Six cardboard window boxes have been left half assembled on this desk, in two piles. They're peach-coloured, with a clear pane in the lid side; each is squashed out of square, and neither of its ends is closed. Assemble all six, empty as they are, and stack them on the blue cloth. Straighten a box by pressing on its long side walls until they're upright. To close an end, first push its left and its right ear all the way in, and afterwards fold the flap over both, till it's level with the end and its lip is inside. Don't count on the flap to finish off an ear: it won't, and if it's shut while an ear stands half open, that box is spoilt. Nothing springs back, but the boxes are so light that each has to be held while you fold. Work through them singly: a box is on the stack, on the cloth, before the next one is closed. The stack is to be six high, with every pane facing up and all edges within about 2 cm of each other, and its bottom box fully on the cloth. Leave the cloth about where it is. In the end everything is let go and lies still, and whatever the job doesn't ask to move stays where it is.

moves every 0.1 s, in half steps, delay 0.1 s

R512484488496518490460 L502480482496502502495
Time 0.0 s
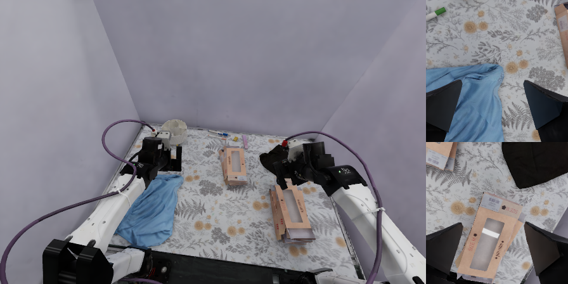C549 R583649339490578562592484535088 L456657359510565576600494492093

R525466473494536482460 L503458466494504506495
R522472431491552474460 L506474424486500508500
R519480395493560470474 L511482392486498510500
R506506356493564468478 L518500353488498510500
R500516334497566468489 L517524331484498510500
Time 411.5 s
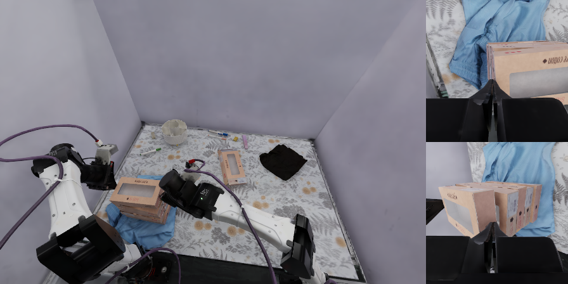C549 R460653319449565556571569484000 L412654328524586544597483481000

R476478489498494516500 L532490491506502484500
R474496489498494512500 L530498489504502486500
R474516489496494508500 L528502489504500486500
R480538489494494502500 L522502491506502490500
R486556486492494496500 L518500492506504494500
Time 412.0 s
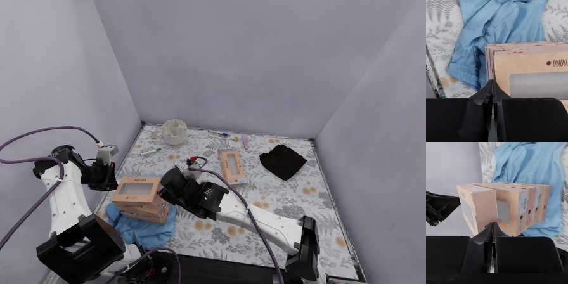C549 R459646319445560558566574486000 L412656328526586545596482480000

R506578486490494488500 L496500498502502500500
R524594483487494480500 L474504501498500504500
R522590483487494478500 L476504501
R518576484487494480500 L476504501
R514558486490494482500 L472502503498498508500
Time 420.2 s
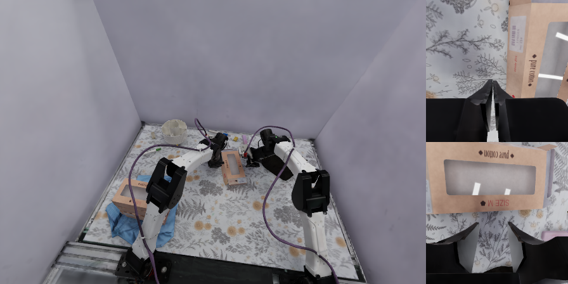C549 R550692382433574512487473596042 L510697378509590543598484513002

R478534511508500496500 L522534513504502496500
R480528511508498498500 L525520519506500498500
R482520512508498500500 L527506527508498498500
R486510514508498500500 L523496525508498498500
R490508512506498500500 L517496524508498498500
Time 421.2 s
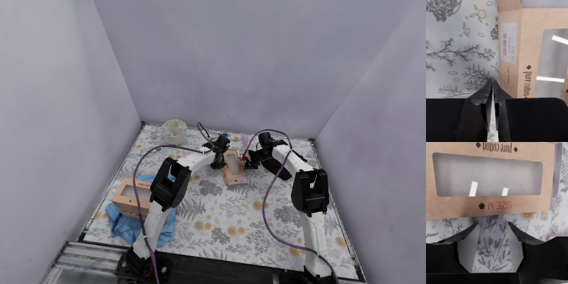C549 R549695384433573514488470595042 L514699381510587547598482512002

R492510502 L502496508
R494510500 L502496506
R498512500 L502496504
R502512500
R504512500
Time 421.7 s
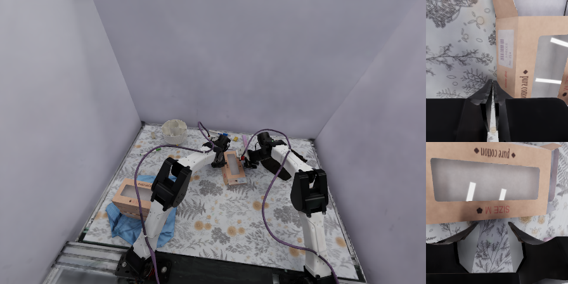C549 R548695384433573515487469594042 L514699383510587549598482512002

R504512500
R504510500
R504508500
R502502502
hold
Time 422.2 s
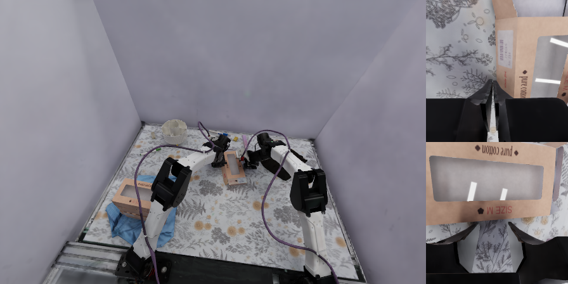C549 R548697384433573514487470595042 L514699383510587549598482512002

hold
R494494502 L504502496
R486490500502500500500 L506502494496500500500
R474488497502498504500 L518498496498502496500
R462484493502496508500 L526496497500504490500
R452482489502494510500 L528496497500504488500
R448480487500492514500 L534494497502506484500
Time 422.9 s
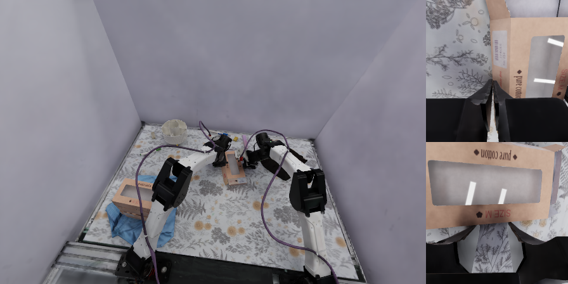C549 R547696384433573514487469594043 L516698383511586549597481512002

R440480484500490516500 L538492499502506482505
R431478482500490518500 L544490499503508478505
R423476480501488520500 L548490499503508476505
R417476478501486520500 L552488501503508474505
R411476476501484522500 L554488501505510474505
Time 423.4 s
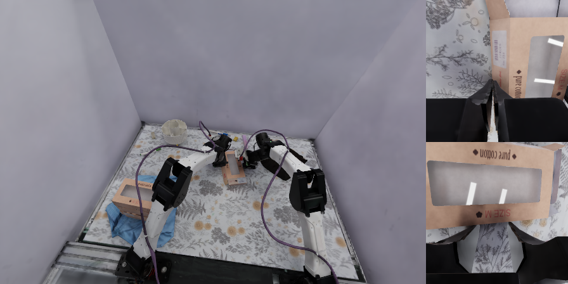C549 R547696384433573515488470595043 L516698383511586549597481512001

R407474474501484522500 L556488500505510472505
R403474475501482522500 L558486500505510472505
R401474473503482524500 L560486500505510470505
R401472473503482524500 L568478506507510468505
R401474473503482522500 L574470512509512466505
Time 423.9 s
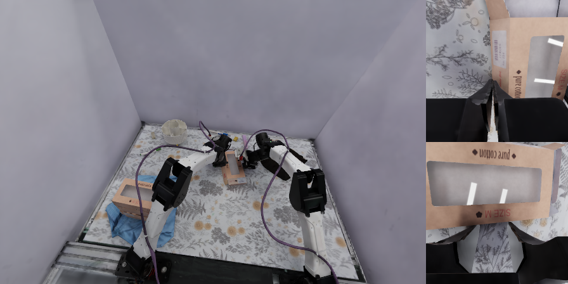C549 R547696384433573515489471595043 L516698383511586549597481512001

R413478476503482520500 L556484504505510474505
R425480478502484516500 L536498497501506480505
R439484482502488512500 L518504494500504488505
R454486483502490506500 L502510490498502496505
R468474491504490508500 L482512484494500504505
R482460498506492508500 L461512481492500512505
R486462500504492510500 L455510479492500514505
R490464500504492510500 L455508477490500512500
R490486496502494508500 L474502487496502506500
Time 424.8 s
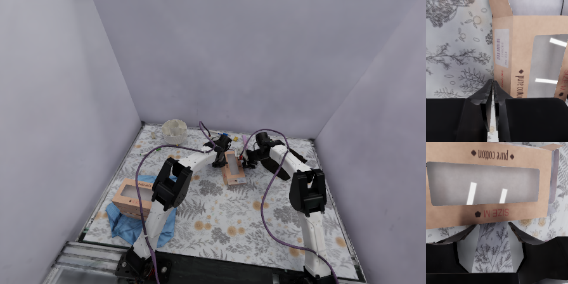C549 R546694385433573515488469594043 L515699382509588548598484512002

R490510488498496504500 L492494500500502500500
R488512486 L492492502
R490512488 L492492502
R490506490 L492492502
R490504490 L492492502
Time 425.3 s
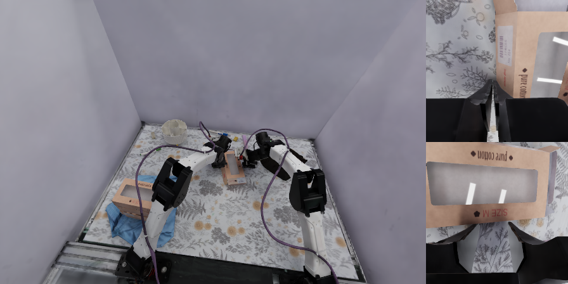C549 R546695385433573515488469594043 L514699382508588547598484512002

R490504490 L492492502
R490504490 L492492502
R490500490 L492492502
R492496494 L492494502
R492496496 L494494502
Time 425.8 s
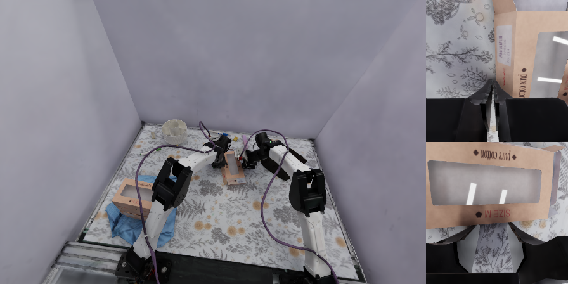C549 R546697384433573514488470595043 L514699382509588547598484511002

R494494498 L496494500
R496494498 L502494496
R498494498 L506494494
R500494500 L506494494
R500494500 L506494494
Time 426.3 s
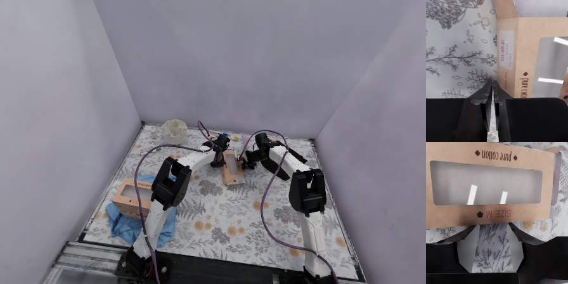C549 R545696383431572513487470595043 L513699383508588547598484512002

R500494502 L506494494
R500494502 L504496496
R500494502 L502500496
R500494502 L500504498
R500494502 L500504498
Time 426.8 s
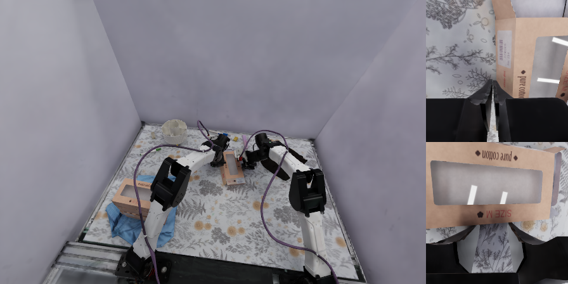C549 R545696383431571513487470595043 L513698382509588548598484512002

R500494502
R500494502
R506498504502500496500 L498504500500498494500
R510500506504500494500 L496508498498498490500
R502502504504500494500 L508508504500498488500
R494504502 L520506511504498490500
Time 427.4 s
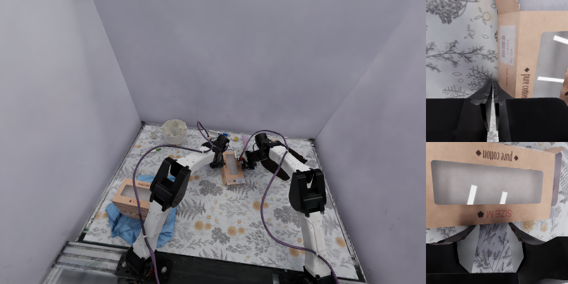C549 R545696383431572513487470594043 L513699381510588547598483511002

R480502497502498500500 L535500519506500488500
R468500491500496504500 L545494521506502484500
R458498487498496506500 L551492523508502482500
R446496483498494510500 L559488524507504478500
R435494480498492512500 L567484526509504474500
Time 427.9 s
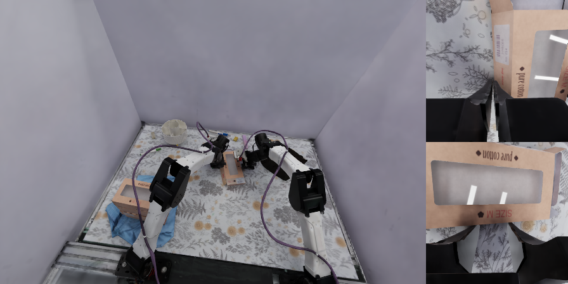C549 R544696383431572513486470594043 L514699381512588547597481511002

R427492476496490514500 L577480526509506470500
R419492472496488516500 L583478526511508468500
R415492470496486518500 L589476526511508464500
R415492468494486518500 L593474526511510464500
R423494470494486518500 L593474526511510464500
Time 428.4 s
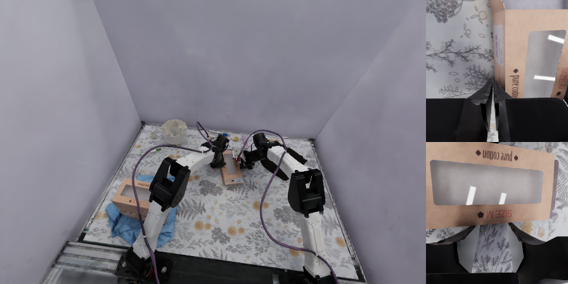C549 R541696383430571513486468594043 L514699381512588547597481512002

R433496470492488516500 L593474528511510464500
R433496470492488516500 L593474528513510464500
R433496470492488516500 L593474528513510464500
R433496470492488516500 L593474528513510464500
R433496470492488516500 L593474528513510464500
R433496470492488516500 L593474528513510464500
R433496470492488516500 L593474528513510464500
R433496470492488516500 L593474528513510464500
R433496470492488516500 L593474528513510464500
R433496470492488516500 L593474528513510464500
R433496470492488516500 L593474528513510464500
R433496470492488516500 L593474528513510464500
R500500500500500500500 L500500500500500500500
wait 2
R496500498 L504500500
R498496498498500498500 L500500500502496506500
R502490500496500496500 L494500500502490512500
R508490502 L486500496502492510500
R516494506 L480502495502494508500
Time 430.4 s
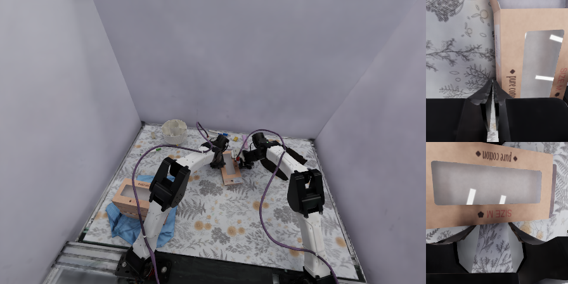C549 R540693383431571513485468594043 L513699380510588546598482513002

R514516500 L488496500502496504500
R510532494494502498500 L492492508504496502500
R510532496 L496492512504496502500
R510532496 L496494512504496502500
R508526500 L496494512504496502500
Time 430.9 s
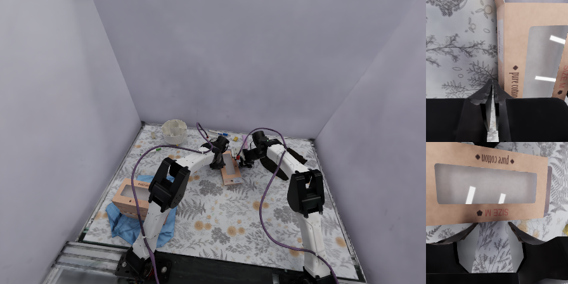C549 R540693383431571512484469594043 L512699379510588546598483513002

R508522502 L494494512504496502500
R508524502 L494494512504496502500
R508524502 L496494512504496502500
R508522502 L496494512504496502500
R508520500 L498494512
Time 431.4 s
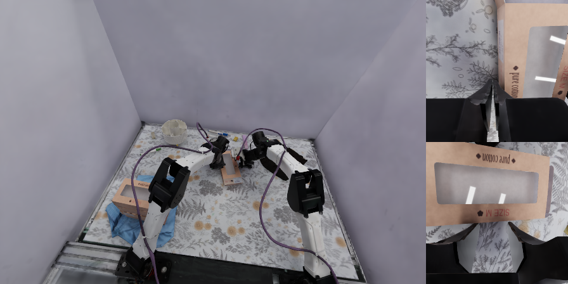C549 R540693383431571512484469594043 L512699380509588547598483514002

R508518500 L498494510
R504514498 L502496508
R502506500
L500504500
L498506498
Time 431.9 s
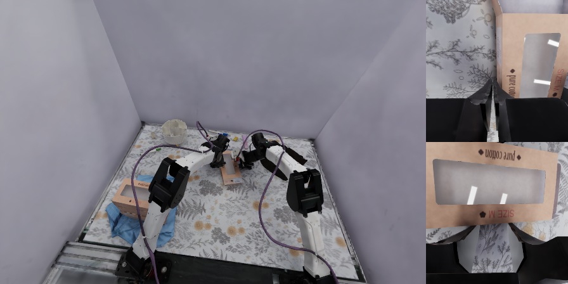C549 R541696383431571511484470594043 L512697381508587549597482515002

R502498502 L498510496
L498510496
L498508496
L498508496
L500508496
L500508496
L498508496
L498508496
L498508496
R502498502 L496508496
L496508496498500502500
L496508496
L496508496
L496508496
L496506496
L496506496
L496506496
L498506496
L498506496
L498506498
L498506498
L498504498
L498504500
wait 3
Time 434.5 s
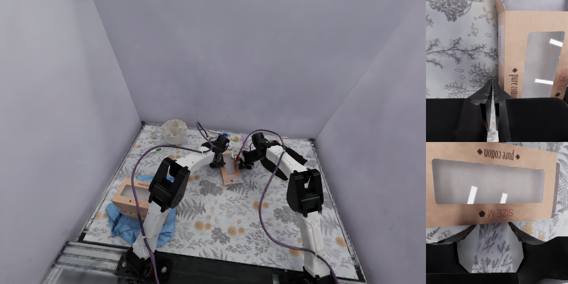C549 R541696383431571512485470594043 L512698381508587548597483515002

hold
hold
R502500500
R504500502
R506500502
R504500502
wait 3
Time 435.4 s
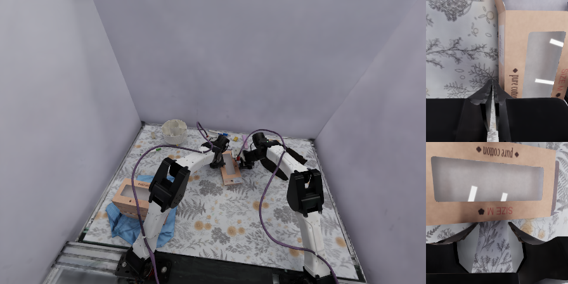C549 R541696383431571512485470594043 L512698381508588548598484515002

hold
R492502500 L506500506
R484504498500502500500 L510504508500496500500
R468498493500498504500 L528496511502500494500
R456494489500494508500 L546484513506502488500
R454492485500492510500 L552480511506504484500
R450490483500490512500 L554478509507504480500
R447488479498490514500 L560470508507506478500
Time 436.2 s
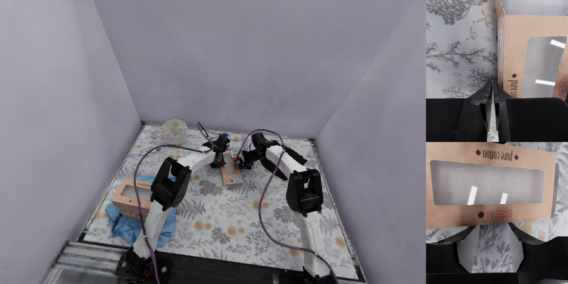C549 R540696383431571512485470594043 L512699382507588548597484516002

R441486476496488516500 L566464508507506476500
R442458484498492518500 L568442508509510476500
R442432492500496518500 L572420508511514474500
R444426490504506518500 L572408506511526472500
R444424488508514518500 L576400504509538468500
R449426469510522518500 L580412486509550468500
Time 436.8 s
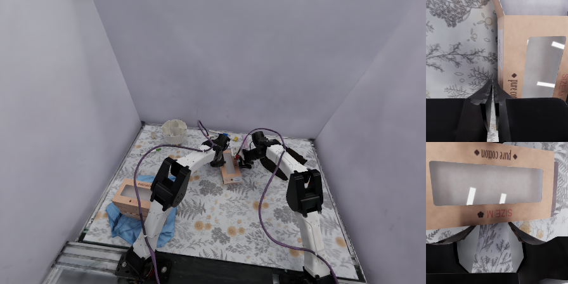C549 R541695382431571513491473596043 L513697382508588547598484512002

R451412463514528516500 L581420470509556470500
R453404455520536515500 L581426450509562472500
R453404451522542515500 L580424436509566472500
R459412447524552517500 L582426424509574472500
R467416447526562517500 L584428418509580472500
